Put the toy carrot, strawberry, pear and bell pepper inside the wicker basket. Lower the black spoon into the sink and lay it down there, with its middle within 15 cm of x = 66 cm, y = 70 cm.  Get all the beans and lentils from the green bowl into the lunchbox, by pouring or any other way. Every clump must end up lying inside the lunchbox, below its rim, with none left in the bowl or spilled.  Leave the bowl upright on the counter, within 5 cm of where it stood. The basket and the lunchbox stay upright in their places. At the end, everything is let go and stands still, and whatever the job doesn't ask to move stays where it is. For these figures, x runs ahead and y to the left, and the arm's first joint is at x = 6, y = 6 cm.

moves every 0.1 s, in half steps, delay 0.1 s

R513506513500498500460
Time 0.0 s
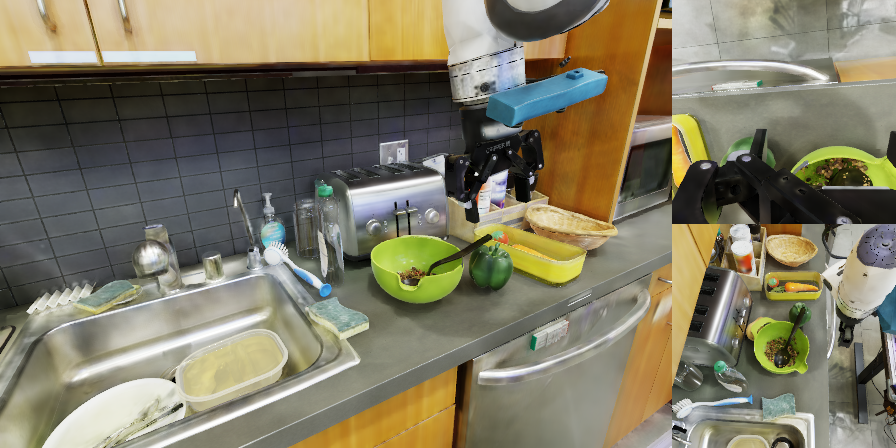C520 R559544373519598503407519469087e632442295

R526510527499498503460
R545518547499496505460
R561524568500494507461
R562524567501494506470
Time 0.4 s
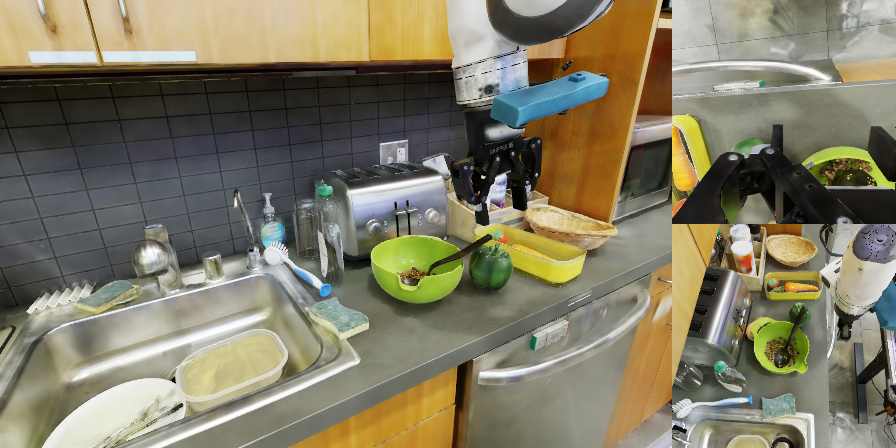C520 R563545377518598501407517468055e632442296

R564526571501494506480
R563526569501492506490
R565528573501492506500
R570530577501492506500
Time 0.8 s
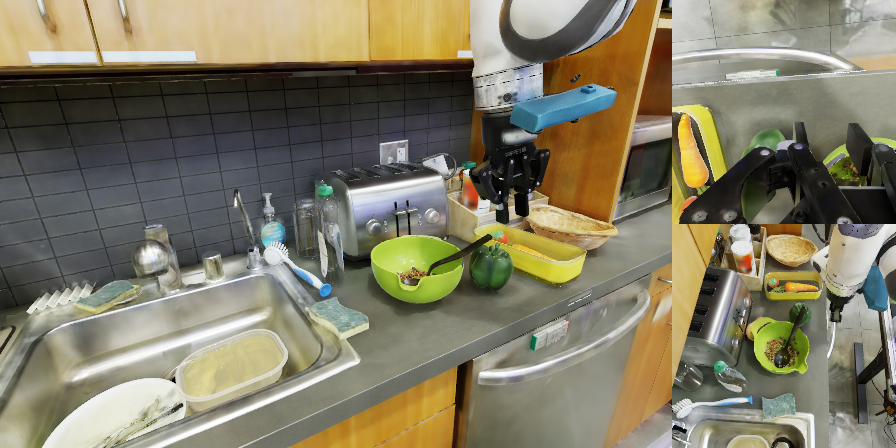C520 R572549386515599501407514466035e632441297

R571532578501492506500
R570532577501490506500
R570534577501490506500
R567534576501490506500
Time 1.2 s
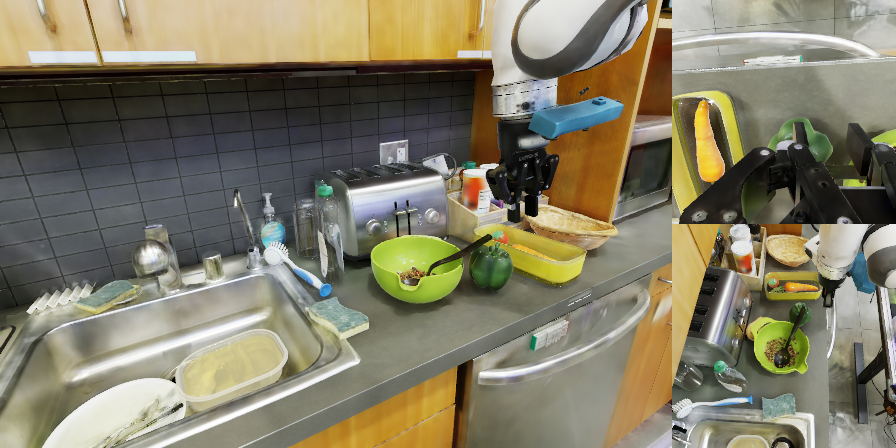C520 R582553397511599501407511464035e631440302

R567534576501492506500
R567536576501492506500
R569536578501492506500
R569536578501490506500
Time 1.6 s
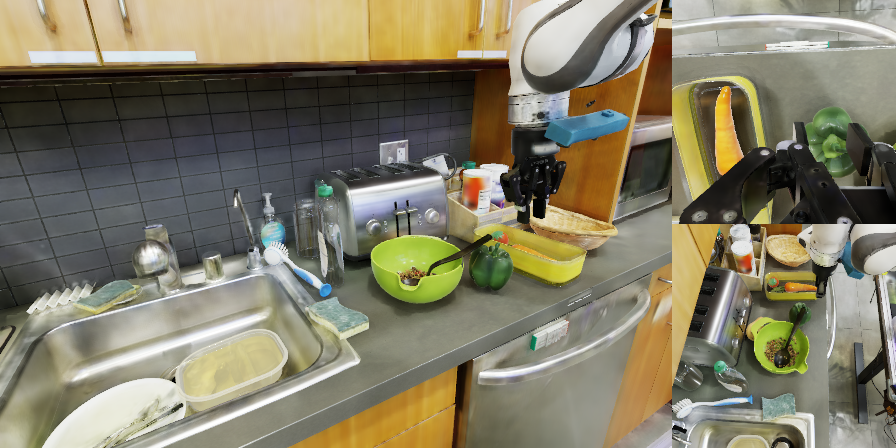C520 R591558406507600501408507461035e630439308

R568536580501490506500
R566536581500490504500
R567538583500492504500
R561540580500492504500
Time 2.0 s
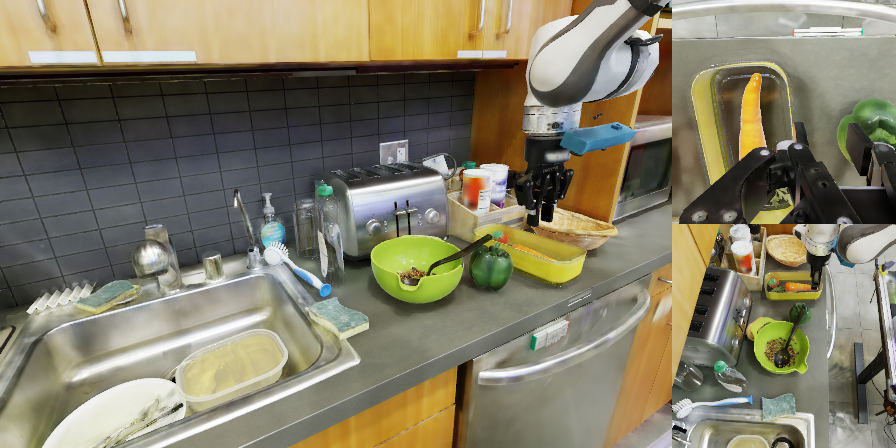C520 R601564415503600500409503459035e629439316

R554540573500492504500
R546538563500494504500
R535532554500494504500
R524522544
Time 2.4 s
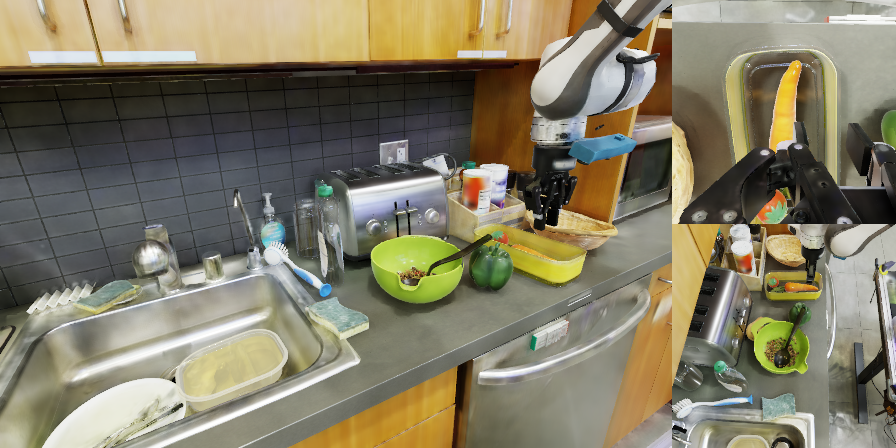C520 R609569423502600500410502456035e627439325

R516520537
R512518530
R509516527
R509516523
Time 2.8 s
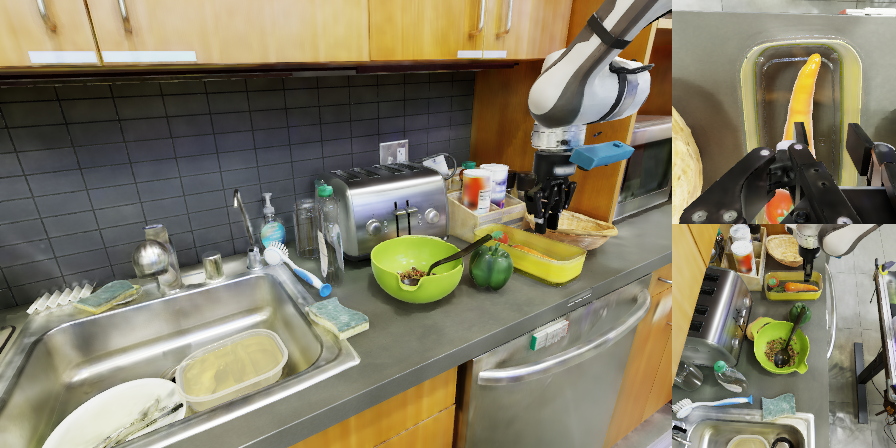C520 R610573426502600499411501455035e626440330

R509516523
R511516522
R511514522
R508508521
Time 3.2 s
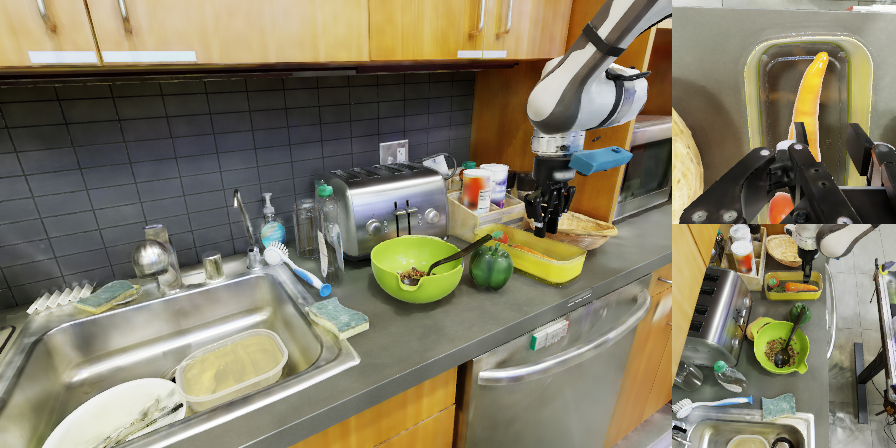C520 R611575427502600499411501455035e626440333

R507504519
R503500517
R504498514
R504498514
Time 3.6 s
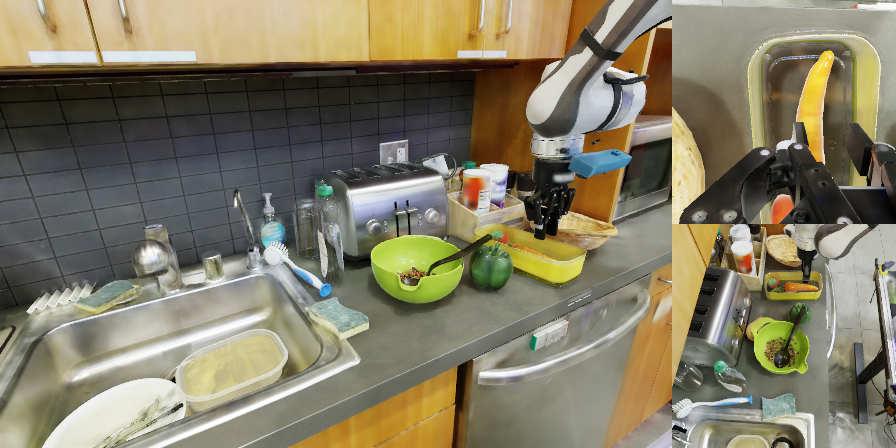C520 R612576427502600499411501455035e626441334

R504496514
R505498511
R502498508
R500500504
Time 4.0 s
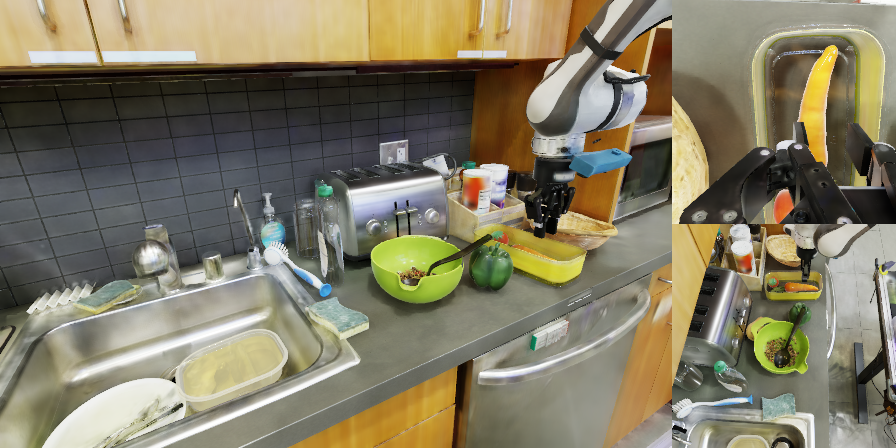C520 R612576429501600500411501455035e626441334

hold
hold
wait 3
R497516502498502501500
R496532505498504501500
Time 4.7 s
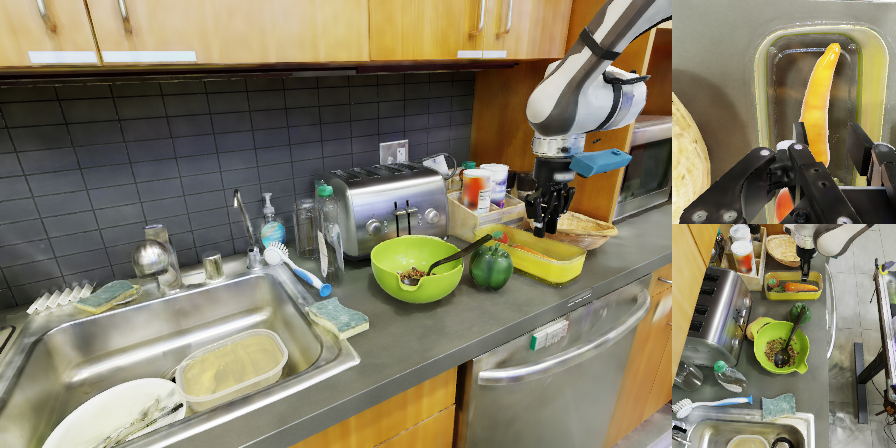C520 R612576429500600500411501455035e625441336

R496548505
R497558507500504500500
R498562504
R497560502
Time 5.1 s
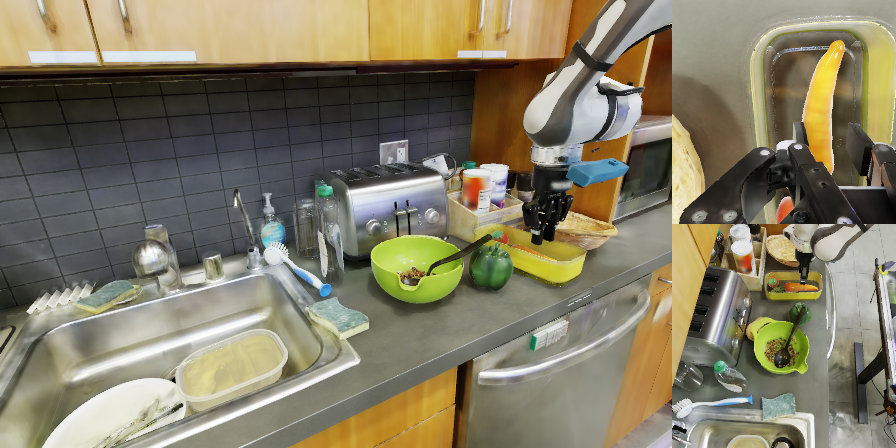C520 R612583430500600500410500457035e624442340

R497558499
R496556498
R493548497
R493538497
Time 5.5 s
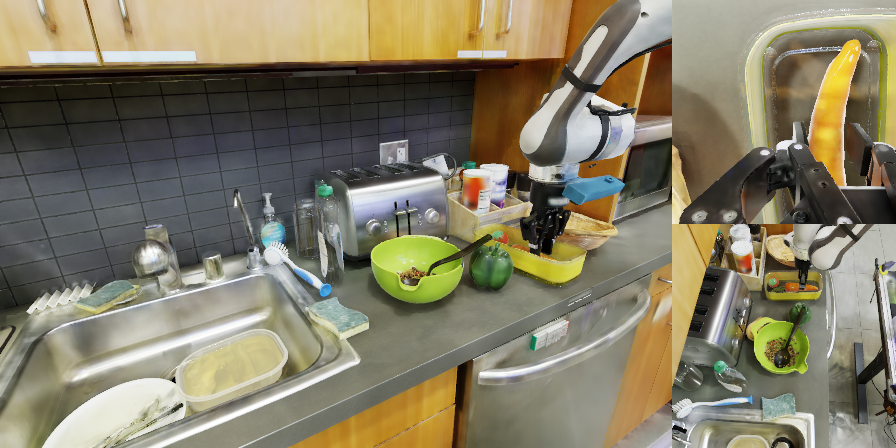C520 R613591430500600500409500458035e622445347

R493524497
R492512498
R492502498
R492498498
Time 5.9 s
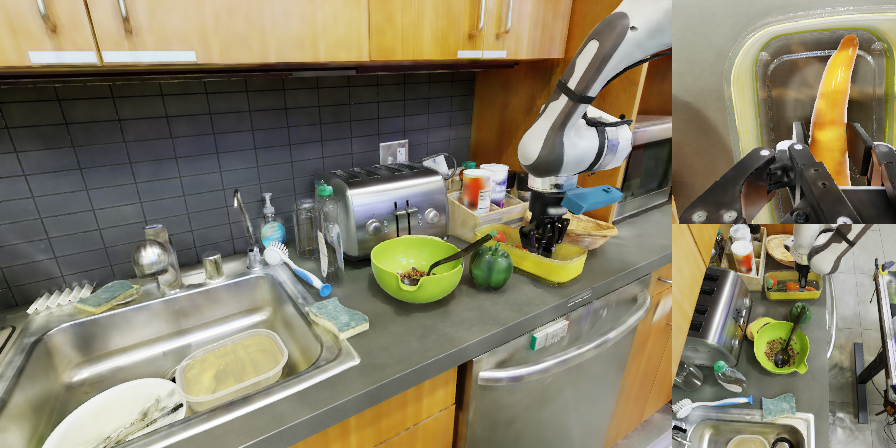C520 R613594430500600500409500457035e621446350

R492498498
R492498498
R492498498500500500465
R495498499500500500465
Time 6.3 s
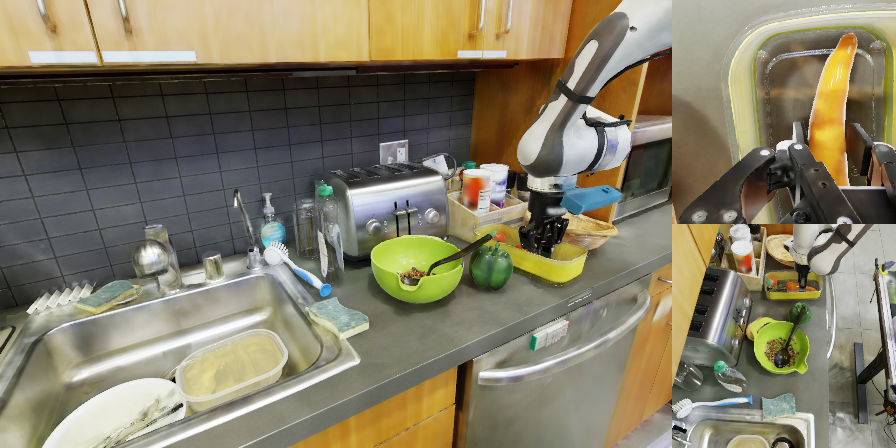C520 R612594430500600500410500457033e621446350

R497498499500500500467
R499498498500500500474
R501498497500500500474
R501498497500500500474
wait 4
R501490497
R501482497
R502466496
R502450496
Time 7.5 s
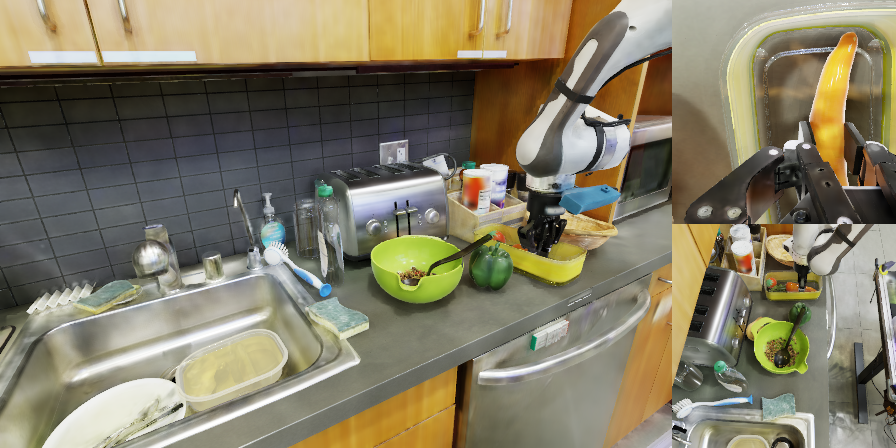C520 R611593431500600501410500457026e622445348

R505432492
R505418490
R507404489
R512394488
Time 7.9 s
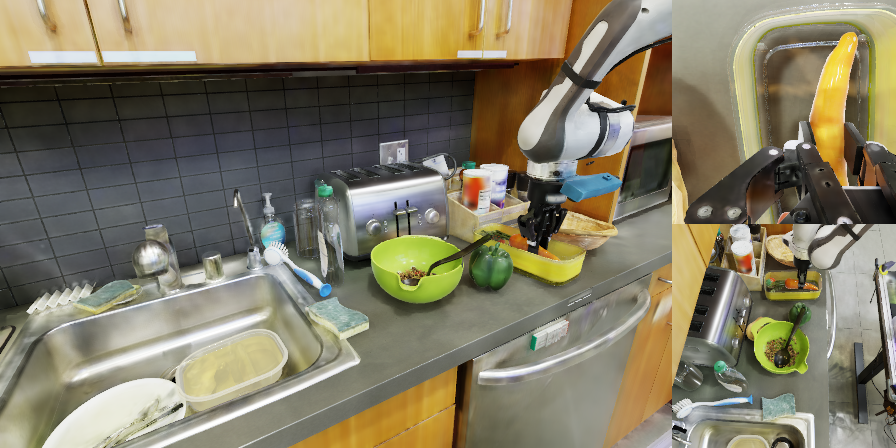C520 R610584431499600501410499457026e623443342

R514392489
R517392490
R515424491
R515454491497504495490
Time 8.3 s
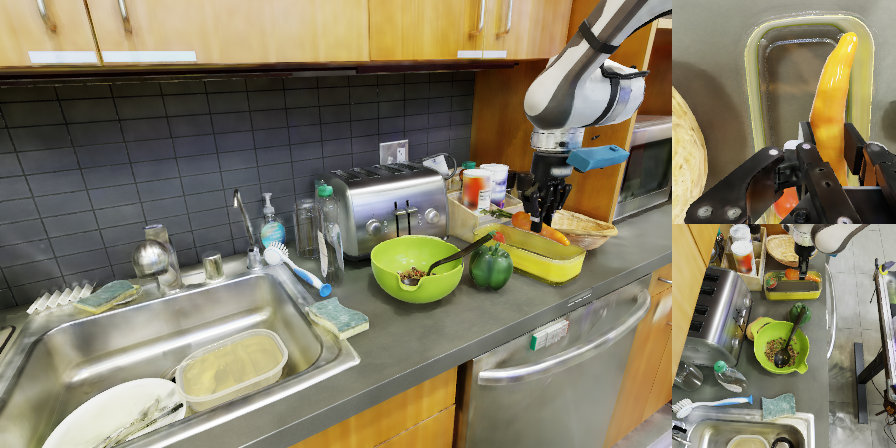C520 R610570431498600501410499456026e626440333

R515480491497504495490
R515496493496502493490
R515500493496502493490
R515500493496502493490
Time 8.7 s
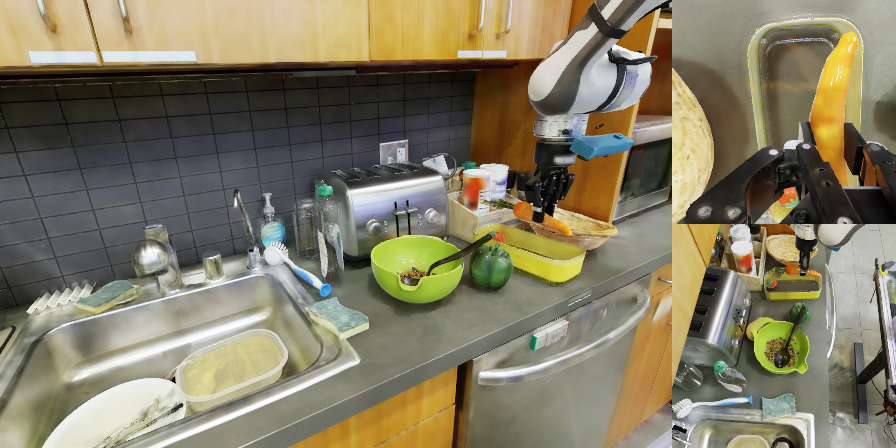C520 R611568430498600501410499456026e627440329

R512500497
R507498500
R504498502
R502498503
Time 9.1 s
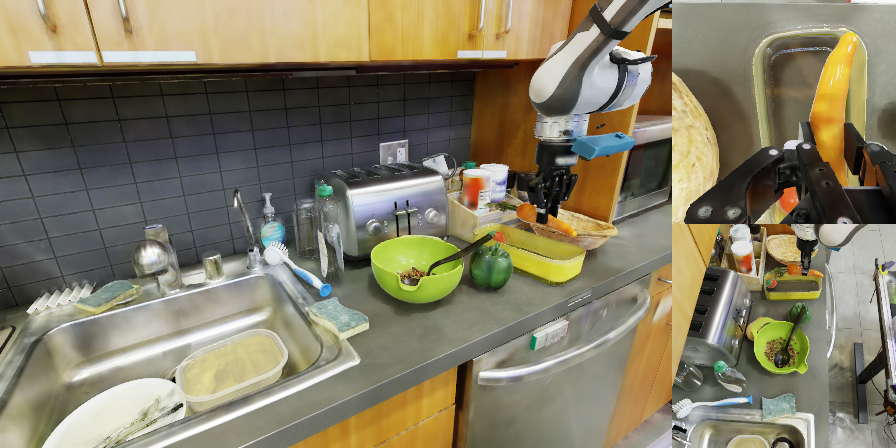C520 R612568429500600500410500457026e627440329

hold
hold
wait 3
R516500511501502497490
R531498523501506495490
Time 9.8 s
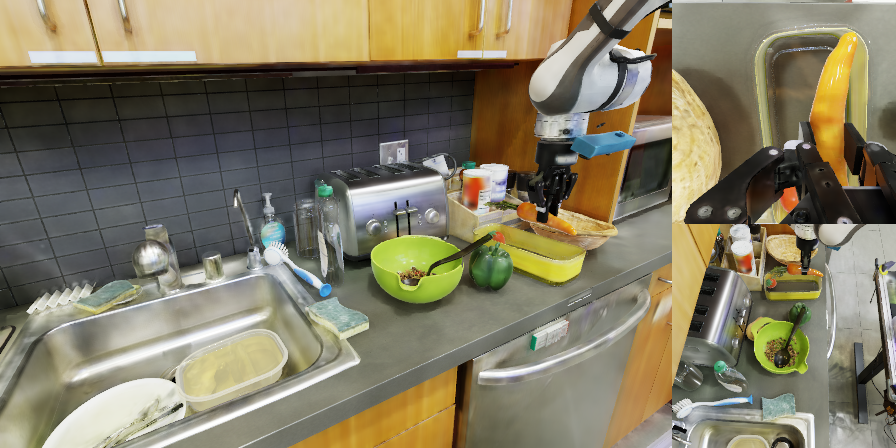C520 R613567430501600500410501457026e627440330

R553496540502510492490
R569496552501512490490
R565500549500512488490
R568502554500512488490
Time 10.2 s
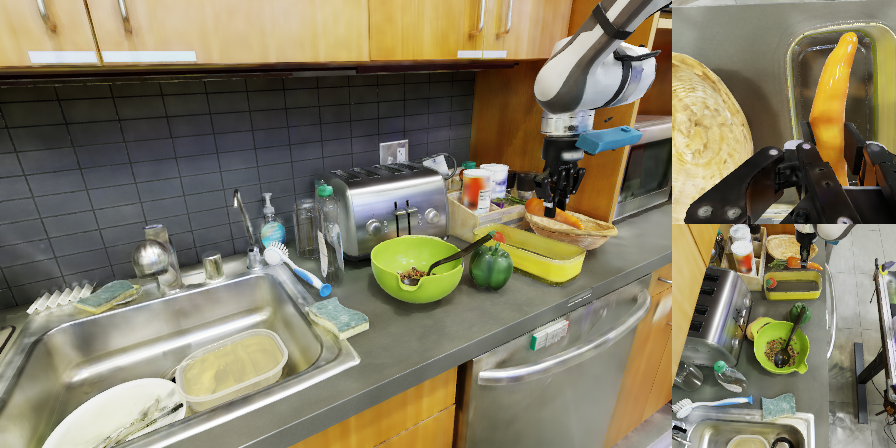C520 R622566435505600501408505462026e627440332

R568504557501512486490
R571504562501512486490
R551506546500510488490
R553508548501510490490
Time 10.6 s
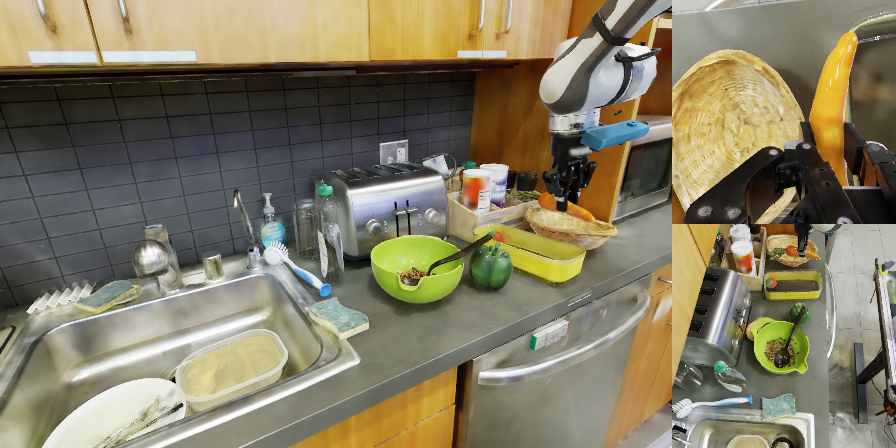C520 R633565442512599502406512468026e627442337

R557510552500512488490
R568510557502512487490
R553510548501510490490
R554516549501510490490
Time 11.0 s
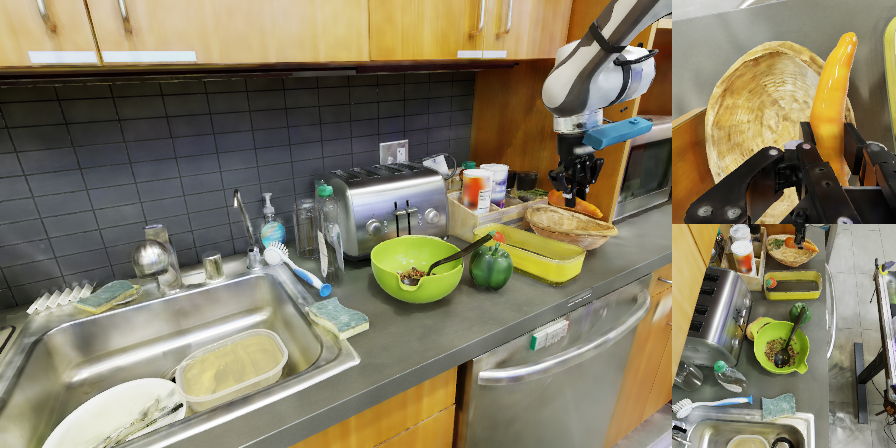C520 R642565449518598502405518473026e627443343

R556522553500510488490
R559524555500510488490
R556534553500510488490
R547542546499508491490
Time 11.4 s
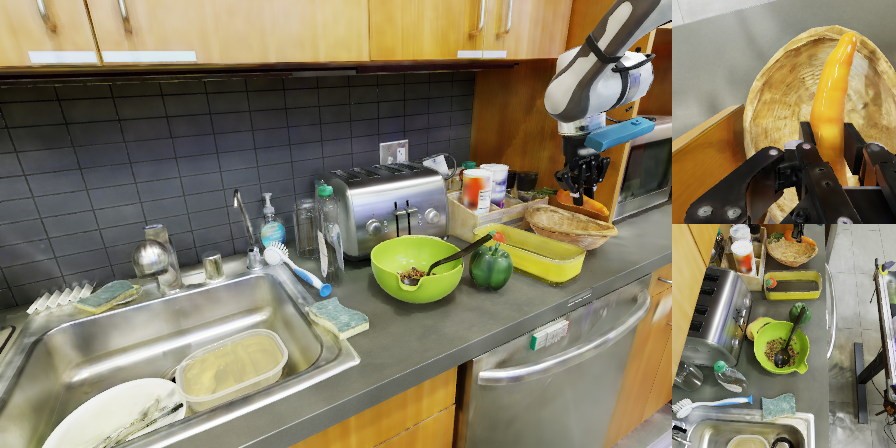C520 R651567455523597501405523478026e627446350

R532542537500506493490
R517544527501504495490
R506542522
R500538519
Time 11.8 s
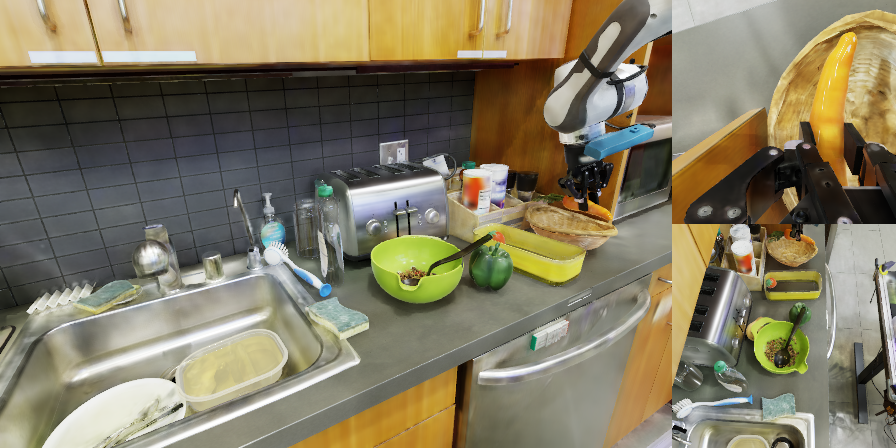C520 R656573458527596499405526481026e627449356

R496532516
R496528516
R497526514
R497526514
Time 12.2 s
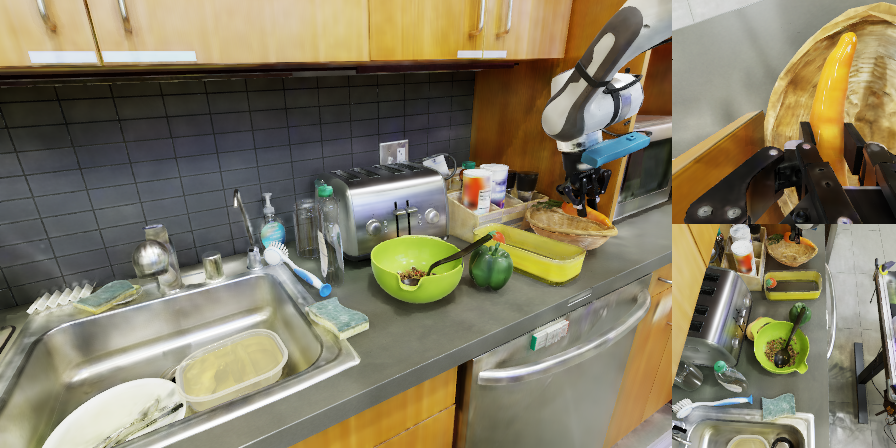C520 R656576458527596498405527481026e627450359

R497526514
R496524512
R496520512
R496514512
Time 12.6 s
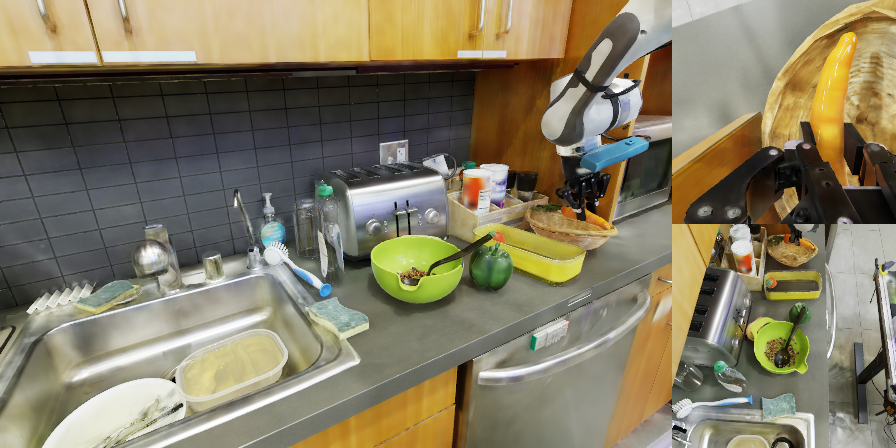C520 R656579458527596498405527481026e627451360

R496510512
R496508512
R496508512
R495508508
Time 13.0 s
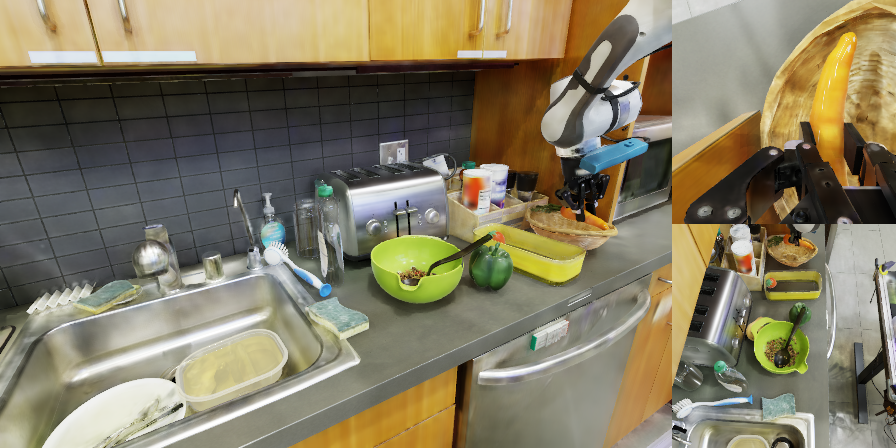C520 R656579459527596499406527481026e627452360

R496506505
R496504505
R495502503
R493502504
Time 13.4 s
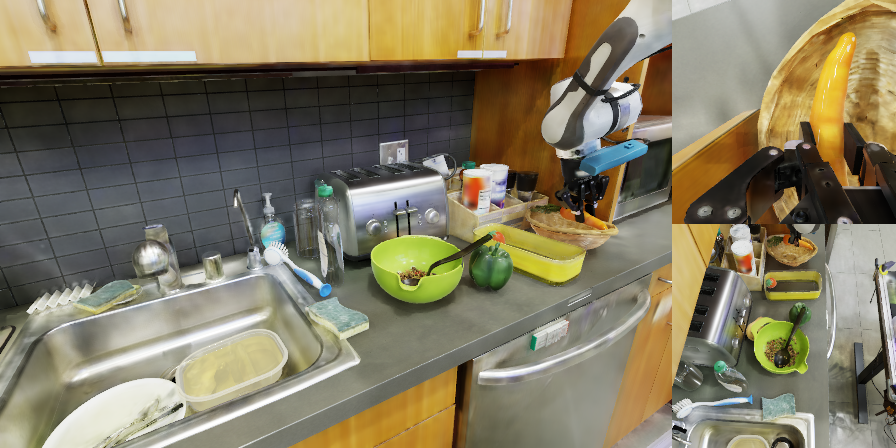C520 R656580459527596500406527481026e627452361

R493500504
R495498503
R495498503
R495498503
R495498503500500500520
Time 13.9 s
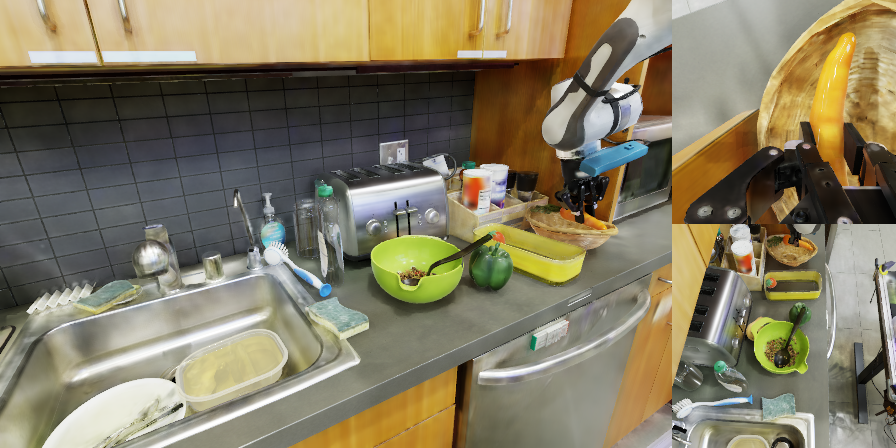C520 R656580459527596500405527481026e627452361

R495498503500500500520
R495498503500500500520
R497498499498500501513
R500500496
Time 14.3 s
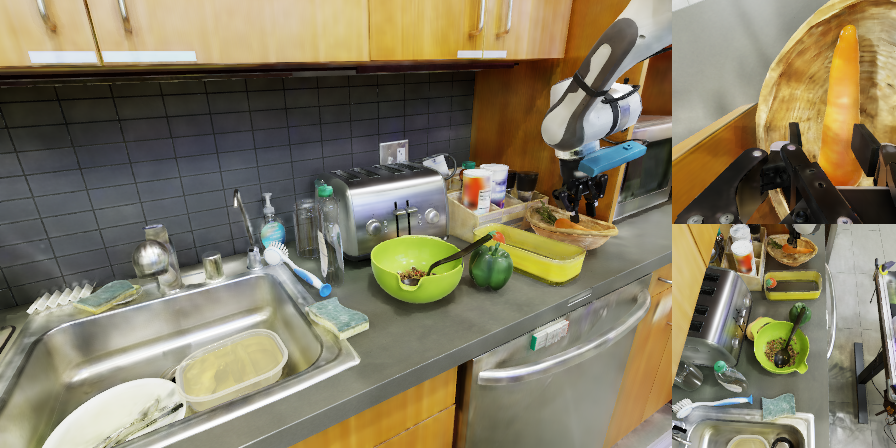C520 R655580460527596502405527481046e627452361

R503500493
R503500493
R503500493
R503500493
R503500493
